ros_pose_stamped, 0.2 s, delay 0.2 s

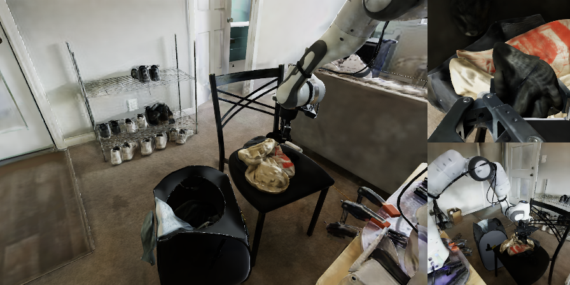R 611 -180 -110, 5 -2 -100, -70 71 -5, 63. Camera 73 643 470, 66 -51 -55, -60 -80 1
pose: {position: {x: 0.6108, y: -0.1803, z: -0.1104}, orientation: {x: -0.377, y: 0.926, z: -0.019, w: 0.018}}
gripper: {position: 0.0629}

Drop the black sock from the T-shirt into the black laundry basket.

pose: {position: {x: 0.5908, y: -0.1739, z: -0.0716}, orientation: {x: -0.374, y: 0.928, z: -0.004, w: -0.001}}
gripper: {position: 0.0229}
